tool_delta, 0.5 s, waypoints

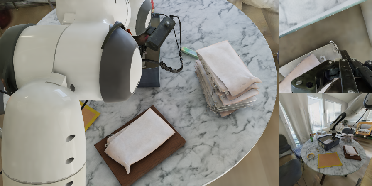R -74 813 675, -6 100 -7, -46 -9 -88, 1. Camera 869, -7 83 55, 100 9 0

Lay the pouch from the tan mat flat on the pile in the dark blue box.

R502496508502503499499
